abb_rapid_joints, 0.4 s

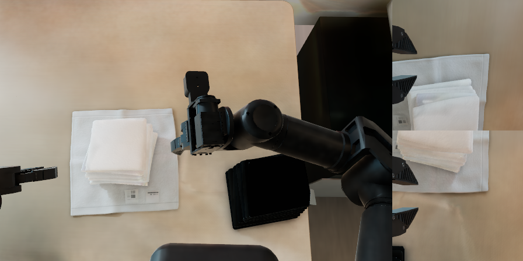R joints -60 -28 68 -111 -154 19 -90, 347 34 120, 2 21 -98, 11 -97 -20, 38. L joints -13 135 -50 -133 124 19 -7, 283 388 120, 27 -26 -93, -1 -96 27, 35. Camera 147 12 962, 28 0 -96, 1 -100 0
T_ROB_R: MoveAbsJ [-59.8,-27.5,68.0,-111.2,-153.5,19.1,-89.6], vmax, fine, tool0;
T_ROB_R: g_MoveTo 37.6;
T_ROB_L: MoveAbsJ [-13.1,135.5,-49.9,-133.4,124.4,18.8,-7.3], vmax, fine, tool0;
T_ROB_L: g_MoveTo 35.1;

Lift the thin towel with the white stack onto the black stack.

T_ROB_R: MoveAbsJ [-65.9,-25.4,74.7,-109.8,-157.4,13.3,-88.5], vmax, fine, tool0;
T_ROB_R: g_MoveTo 36.5;
T_ROB_L: MoveAbsJ [-12.0,135.0,-47.7,-132.4,129.0,19.7,-4.4], vmax, fine, tool0;
T_ROB_L: g_MoveTo 35.5;
